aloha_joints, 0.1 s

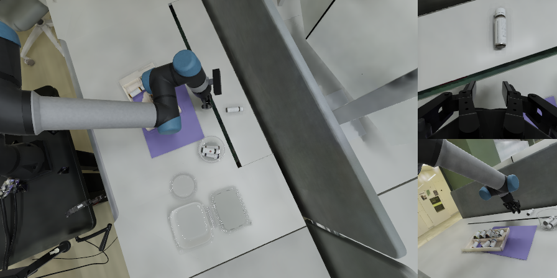R joints -191 -41 77 -139 -95 8, 798 -47 80, 21 -13 -97, -34 -94 5, 40. Camera 677 -336 887, 6 16 -99, 92 -39 0
[-3.342, -0.712, 1.343, -2.430, -1.656, 0.136, 0.47]

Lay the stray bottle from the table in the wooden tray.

[-3.370, -0.654, 1.372, -2.693, -1.662, 0.192, 0.47]
